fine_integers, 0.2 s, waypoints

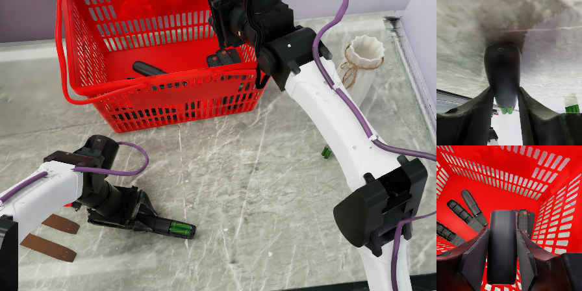R 580 -16 272, 81 43 -40, 47 -88 2, 34. L 253 151 29, -8 -31 -95, 97 -26 0, 32. Camera 14 0 870, 44 0 -90, -1 -100 0
57969,-1551,27160,-23618,-6042,-15497,3415,25301,15144,2922,23191,17717,-3739,3193

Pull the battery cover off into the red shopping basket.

58130,-1608,28278,-23514,-5616,-15783,0,25311,15148,2933,23194,17720,-3735,0
